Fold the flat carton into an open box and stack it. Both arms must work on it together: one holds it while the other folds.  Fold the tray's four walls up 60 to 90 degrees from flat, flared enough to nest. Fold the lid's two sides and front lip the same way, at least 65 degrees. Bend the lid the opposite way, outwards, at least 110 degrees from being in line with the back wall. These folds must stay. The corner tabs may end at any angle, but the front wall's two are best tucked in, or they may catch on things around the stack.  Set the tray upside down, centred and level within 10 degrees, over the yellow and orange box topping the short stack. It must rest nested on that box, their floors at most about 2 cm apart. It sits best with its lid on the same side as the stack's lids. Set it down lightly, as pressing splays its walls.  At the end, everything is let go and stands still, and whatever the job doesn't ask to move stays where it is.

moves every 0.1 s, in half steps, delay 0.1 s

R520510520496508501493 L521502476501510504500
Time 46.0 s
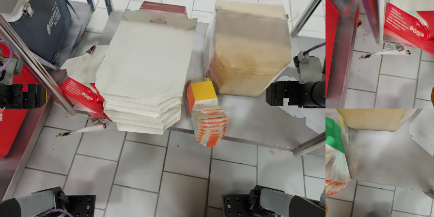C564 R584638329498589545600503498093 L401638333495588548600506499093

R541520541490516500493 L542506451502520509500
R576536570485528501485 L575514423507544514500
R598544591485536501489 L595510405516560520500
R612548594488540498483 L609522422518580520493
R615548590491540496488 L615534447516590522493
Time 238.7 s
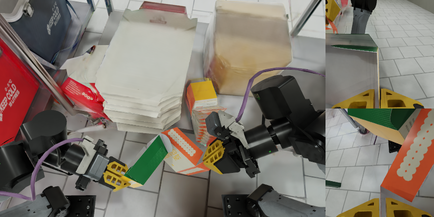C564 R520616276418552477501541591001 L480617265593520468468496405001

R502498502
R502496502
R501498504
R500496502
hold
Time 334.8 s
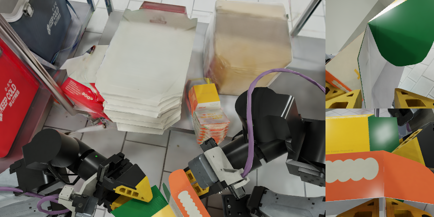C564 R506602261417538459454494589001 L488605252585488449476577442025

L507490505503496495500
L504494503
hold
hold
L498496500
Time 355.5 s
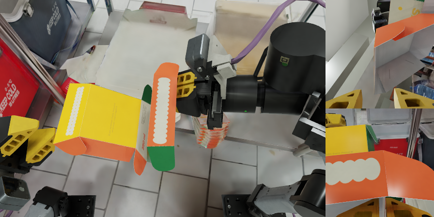C564 R497579297405527517519505598001 L454581279587459529544590496025

R495510503 L500498508
L498498508
R503494496 L497496505
R503494496 L497496504
R503494496 L498496502
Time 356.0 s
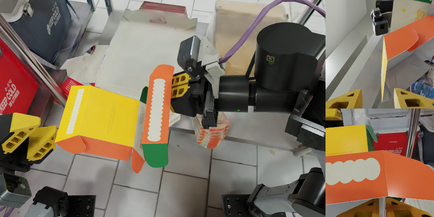C564 R497581297406529517520506598001 L454581280587461531543590495025

R503494496 L498496500
R503494496
R503494496
R502494498
R502494498
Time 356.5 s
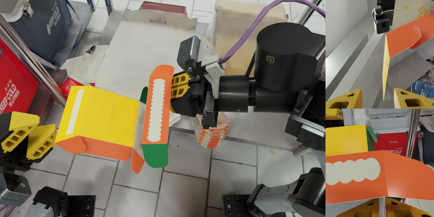C564 R497581297406529517519506598001 L454581280586460532544590495025

R502494498
R502494498 L506500499
R502494498 L512502502502496498500
R502494498 L521502508502492498500
R502496498 L524506521502484498500
L526504534500480500500
L524506544500476502500
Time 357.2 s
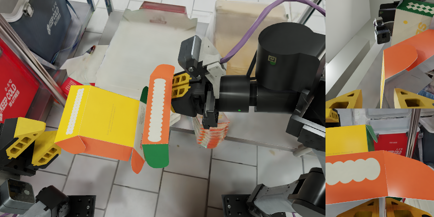C564 R497580297406529517519506598001 L459580278586457527546588494025

L515502540499478504500
L509498528502482502500
L505492517504488501500
L509488508506494501500
L509488506506496501500
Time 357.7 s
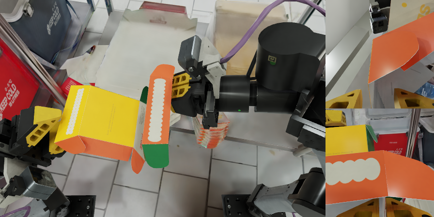C564 R497580297406529517519506598001 L463580284584459535545589496025

L511488504506496501500
L509488504
L506488501
L500490500
L497492495
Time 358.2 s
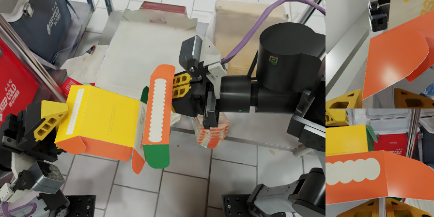C564 R497580297406528517519505598001 L465580285584460536545589496025

L495492493
L495492493
L496492491
L496492491
L498492491
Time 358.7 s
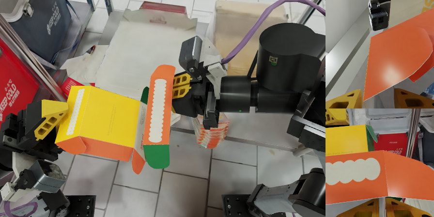C564 R497580297406529517519506598001 L465579285584459537545589498025

L497494493
L499498496
hold
hold
L500498498502502500495
L500496500502502502495
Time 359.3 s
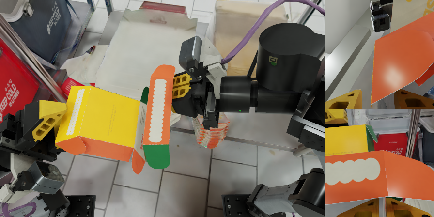C564 R497580297406529517519506598001 L465579285584459536545589498023

L500496498502504502494
L500496500502502500494
L504504501500504502494
L506506501500504502494
L506506501500502502495
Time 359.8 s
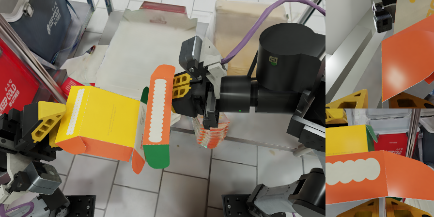C564 R497580297406528517519505598001 L464578285584458535545589500012

L505506503498502502495
L505504503498502502495
L505504503498502502495
L504502503
R500504498 L501502504
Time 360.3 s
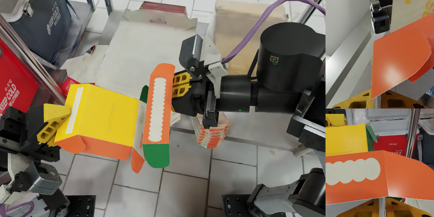C564 R497580297405527517519505598001 L464578285584459534544590500001

R500504500 L502502502
R502504500
R500504498 L501504504497500493507
R500504498 L501506504498502487500
R500504498 L501510504498504481500
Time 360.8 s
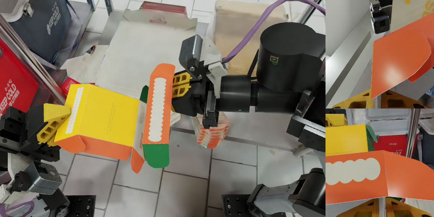C564 R497580297406528517520505598001 L464578285584458534545589499001

L499514504496502477500
L497514504498502471500
L493510503496500467500
R498494500 L491508504497500463500
R498494500 L493510505498502461500
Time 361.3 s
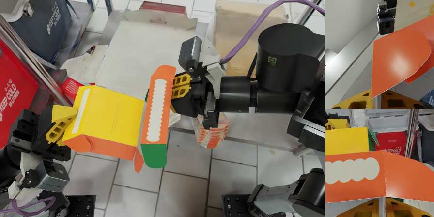C564 R497581297406530518520506598001 L466581286578446533558581495002

R498494500 L493512505496502458500
R498494500 L493512505496502458500
R498494500 L497512505494502458500
R498494500 L497512505494502458500
R498494500 L497514505496502460500
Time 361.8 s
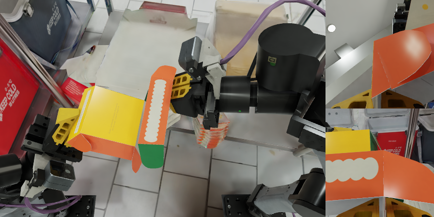C564 R497581297406530518520505598001 L466583286563429532576564491002

R498494500 L497516505495502464500
R498494500 L497518505494500468500
R498494500 L499518504494500470500
R498496498 L499518504495500475500
R498496498 L499520504494500478500
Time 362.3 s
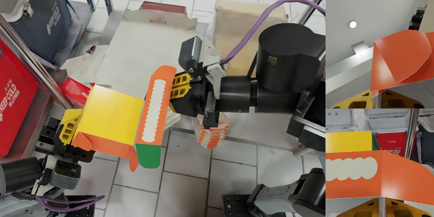C564 R497580297406529518520505598001 L467583287547418533588545488002

L499520504495500487500
L500518502495498495500
L502516502
L507520504
L509520504497498505500
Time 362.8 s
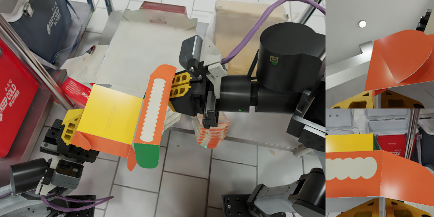C564 R497580297406528518520504598001 L466583287541415533591539486002

L509520504497498505500
L509518504497498505500
L509514504499498506500
R500504500 L509510504499498506500
L507508504
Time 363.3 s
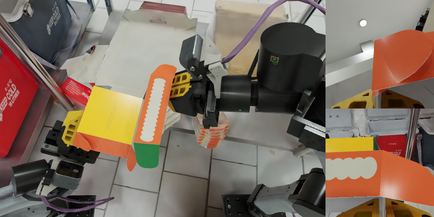C564 R497580297406528518520505598001 L466585287541415534591538486002

R500504500 L509506504
R500504500 L507506504
R500504500 L507506504
R500506500 L507506504
R500506500 L507506504
R500506500 L507506504
R500506500 L507506504
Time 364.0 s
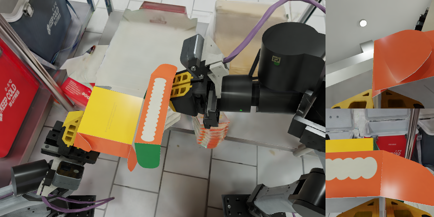C564 R497579297406527518520505598001 L466585287541415534591539487002

R500506500 L507504504
R500506500 L505504503
R498506500 L505504503
R498504500 L504502503
L504502503
hold
L504502503
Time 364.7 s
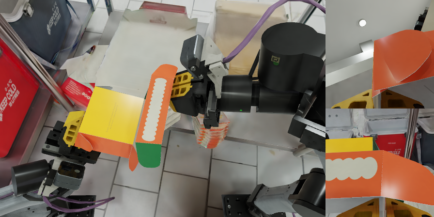C564 R497580297406528518521505598001 L466585287541416534591539487001

L504502503
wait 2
L498502500
L498506500498500498500
L498512500499500496500
L498516500499500494500
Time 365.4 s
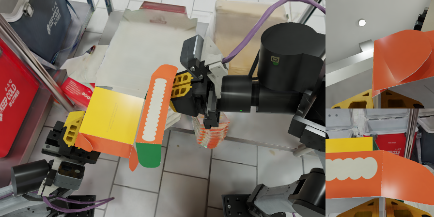C564 R497580297406529518521505598001 L466585287542416534591540487001

L498516500500500492500
L498512500498500489500
L498508500500500492500
L498506500499500494500
L498504500
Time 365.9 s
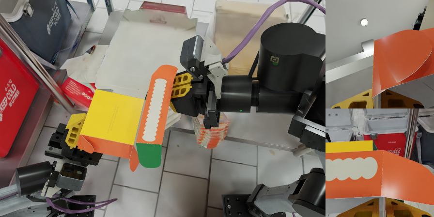C564 R497580297406529518521505598001 L466587287539415535592537487001

hold
hold
hold
hold
hold
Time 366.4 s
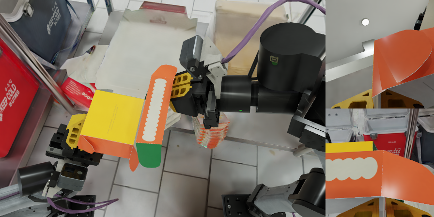C564 R497580298406529518521505598001 L466588287538415535592536487001

hold
hold
L498500500500502500520
L500500500500502500520
R502498502 L496496497500502498512
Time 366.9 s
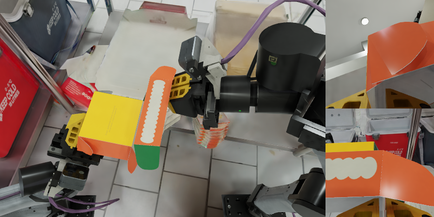C564 R496580296405528515517506598001 L469590288541417537591539486021

R506500509502506500499 L487486493503502495500
R508500512502508500499 L478480489504502491500
R508500510502508500499 L478480489504500489500
R513494507502508500499 L474490487504500489500
R513492505502506500499 L473500484504500491500
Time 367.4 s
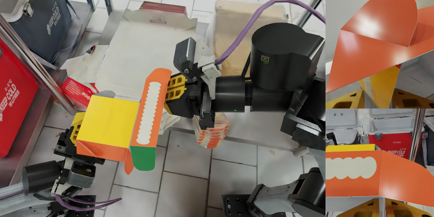C564 R495581297405529514517507598001 L469591289542418537590540486021

R514492503502506500499 L467516479504502493500
R512492500 L464526475503502496500
R511492498 L464528475
R511494498 L468528475503500496500
R514498501500504500499 L473528484500498500500
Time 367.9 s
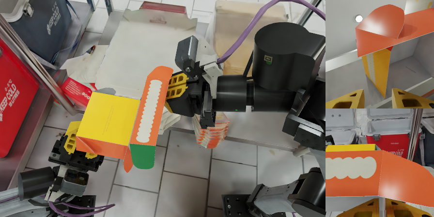C564 R496580297405527516518505598001 L465597285544418536590541484021

R515506505496508499499 L473528493498496502500
R523512519494518501499 L482526511493494507500
R529518530490524500499 L502530531487494516500
R539522551491536502499 L526536554478494526500
R548520565493546505499 L541540569473494533500
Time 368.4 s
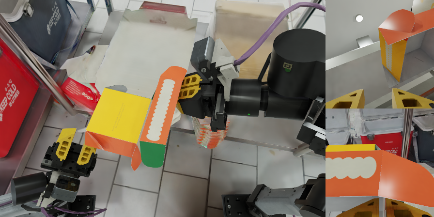C564 R502581299407528525529508595001 L461601286545420540589544486021

R563530574497556505499 L549536583466498538500
R574530580501562506499 L549522591464500536500
R582542582505564503499 L545514603455504534500
R586548580510564500499 L545520613446508536500
R583562574511560496499 L542534625432508535500
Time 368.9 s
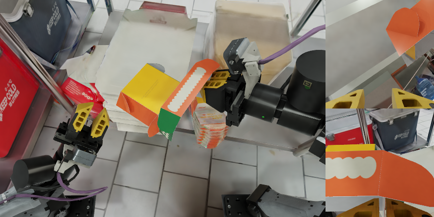C564 R518591309423530557562510578001 L467604306556443560579558481021

R584568568509558494499 L537544632420510533500
R582570561509556496499 L530550626409510525495
R582572557507556497499 L522552623402510519495
R582578551504556501499 L524550607400512513500
R580578549504556503499 L526546597397510506500
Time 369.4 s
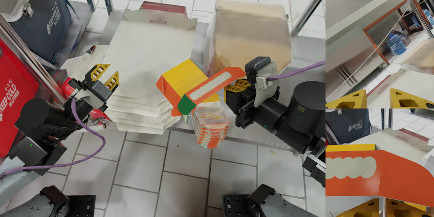C564 R535608317450533580585504552001 L471608335561491579570553452016

R579582544503554505499 L545550580395512504500
R578584540503554505499 L560554569396512502500
R571588533504548503499 L583564553398514502500
R562590527504544503499 L596574540400514502500
R549590520504534501499 L608586520407514504500
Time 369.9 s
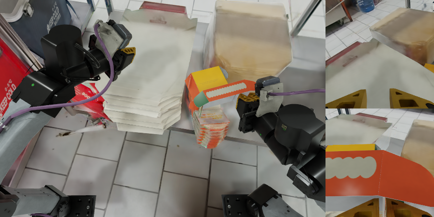C564 R549629321476536590597504524001 L483613355563538568566519428016

R538586516502528500499 L616592501415516506500
R526576511502520500499 L616598480425516506495
R518564510502516500499 L611596473433514507495
R513550509502512500499 L596596468444510507500
R509542508500508498499 L587590471452506507500
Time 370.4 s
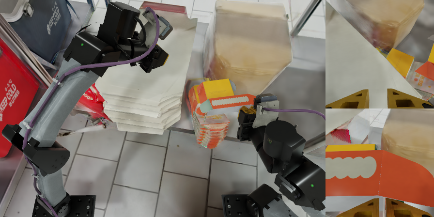C564 R555645321488538592599503512001 L506629358565565540560489421012

R505530507502506498499 L564580474460504504500
R503524507 L550562484469502502500
R500516508 L529540489480500500500
R500510508 L520518494488500498500
R498506508 L514508493493502496500
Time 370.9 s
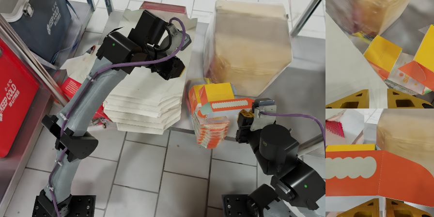C564 R556648321490537592599502510001 L513641355561574529561479424012

R498508508 L515504495495504495500
R499508506 L517504497497504493500
R499510506 L518502500497504493500
R499508506 L516504501497504493500
R499504504 L514498503501502494500
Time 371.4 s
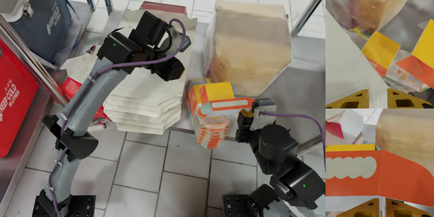C564 R556649321491537593600502509001 L514641355562574527561477424012

L510500502
R500504502 L509500506
R500504502 L505496503
R500504500 L501492504
L501492504
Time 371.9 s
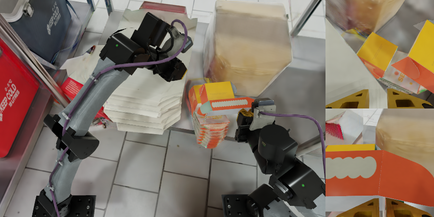C564 R556649322490536593600503509001 L515642355563573526560476424012

L498496502
hold
hold
hold
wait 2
L496496499
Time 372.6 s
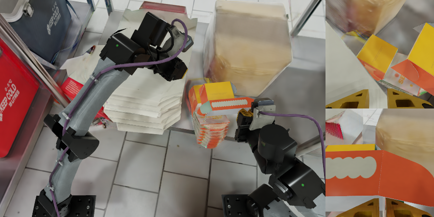C564 R555649322491536593600502509001 L516642355563573526560476424012

L498494500
L498494500
L498494500
R500492498 L497472495505502495500
R500484498498498500499 L496452491512504492500
R501462494500494500499 L479412494523502486500
R504438489502492500499 L464374497533500480500
R502408482505486503499 L436344506545496476506
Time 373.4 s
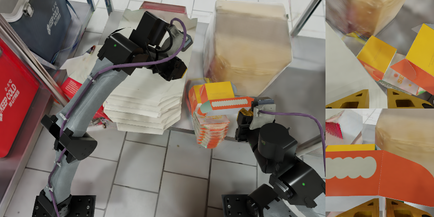C564 R556646322491536593600503509001 L514636353565570529559477423012

R500394478504480501499 L416334520554492474506
R495386475502474498499 L395344526557486479507
R487382471500468498499 L390352531561484480500
R470386465499460496499 L387364522564482484506
R457390461497454495499 L383370515566478487500
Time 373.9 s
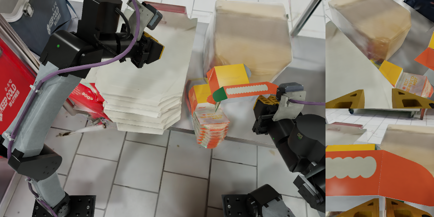C564 R559619319484528595599504515001 L493607354571547552563492423022

R439396457495446495499 L375372504571474490506
R431402458495442495499 L369372494575472491500
R421408456495438497499 L364380477583468492506
R414412452495436497499 L362386464589466493500
R405416446495434497499 L367410439599462495506
